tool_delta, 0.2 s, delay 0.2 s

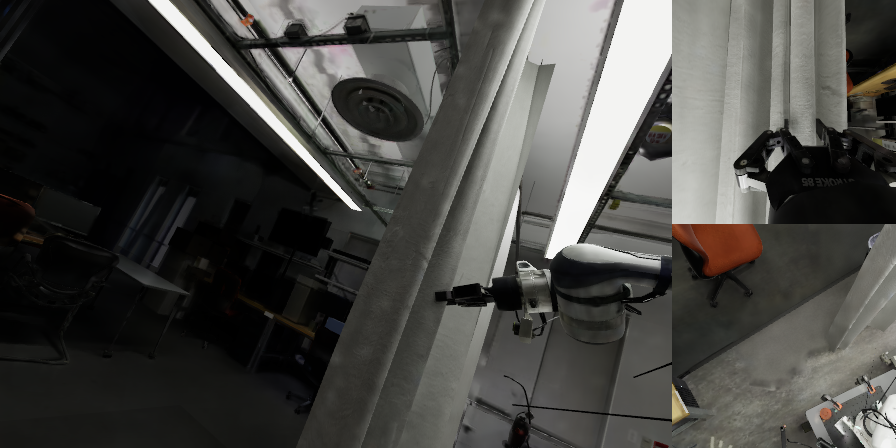R 233 -97 815, -79 42 45, -49 1 -87, 49. Camera 462, -8 -20 98, 92 -39 0

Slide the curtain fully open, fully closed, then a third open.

R497505500497499500460
